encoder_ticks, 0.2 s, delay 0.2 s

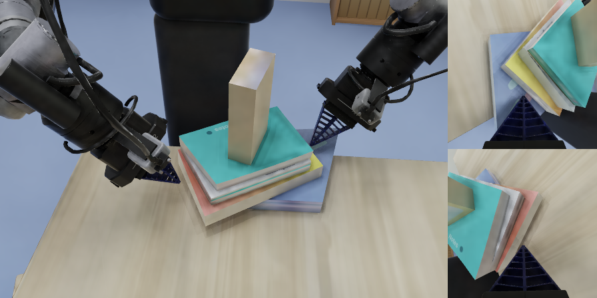R joints -14 -26 24 -105 -60 83 -108, 237 -39 53, -9 63 -77, 73 -49 -48, 0. L joints 41 27 6 -127 68 64 117, 126 199 55, 30 -56 -77, -28 -82 49, 0. Camera 694 79 571, -72 -6 -69, -8 100 0
1889,1747,2322,859,1363,2988,814,0,2516,2353,2115,607,2817,2780,3380,0

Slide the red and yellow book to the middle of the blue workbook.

1895,1764,2350,832,1409,2988,859,0,2498,2334,2087,579,2743,2792,3314,0
